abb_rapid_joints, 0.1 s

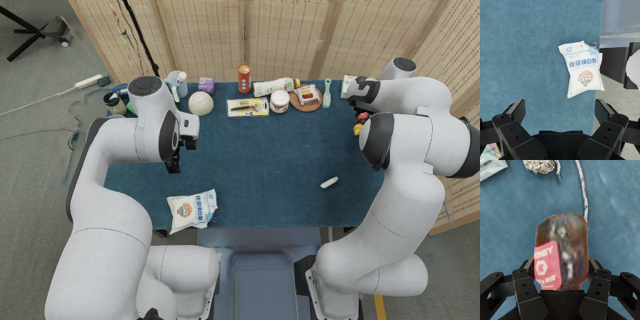R joints -6 28 -12 -113 7 142 -31, 592 -447 96, 3 -3 -100, -60 -80 0, 58. L joints 1 -40 1 -153 1 111 46, 324 259 309, -3 0 -100, -100 0 3, 85. Camera -45 53 1088, 42 2 -91, 0 -100 -2
T_ROB_R: MoveAbsJ [-6.5,27.7,-11.7,-113.0,7.5,142.3,-30.8], vmax, fine, tool0;
T_ROB_R: g_MoveTo 57.8;
T_ROB_L: MoveAbsJ [0.8,-40.1,0.9,-153.4,0.9,111.4,45.8], vmax, fine, tool0;
T_ROB_L: g_MoveTo 84.9;

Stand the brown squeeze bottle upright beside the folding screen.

T_ROB_R: MoveAbsJ [-3.9,22.0,-10.2,-114.9,12.8,125.9,-19.7], vmax, fine, tool0;
T_ROB_R: g_MoveTo 18.4;
